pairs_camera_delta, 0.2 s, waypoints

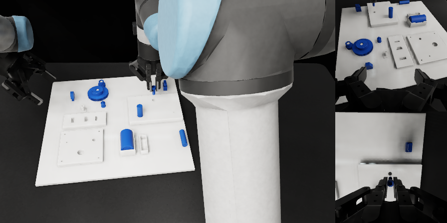R -39 -76 955, -1 71 70, 99 -9 10, 11. L -330 -58 926, 69 58 44, -13 69 -71, 85. Camera 697, 1 -71 -70

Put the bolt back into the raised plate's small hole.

R: position x=+0 y=+7 z=+5 rotation rx=+0.6 ry=-0.5 rz=+0.3 grip=-11 | L: position x=+0 y=+0 z=+0 rotation rx=+0.1 ry=+0.0 rz=+0.2 grip=+1
